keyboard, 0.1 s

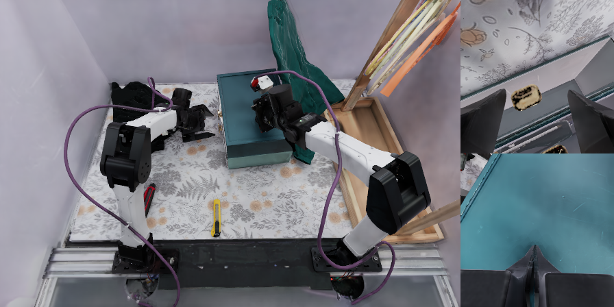R 69 670 542, -44 52 73, 85 -2 53, 0. L -102 799 615, 33 85 41, -11 -40 91, 71. Camera 853, -3 85 52, 100 3 0

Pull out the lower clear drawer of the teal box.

-
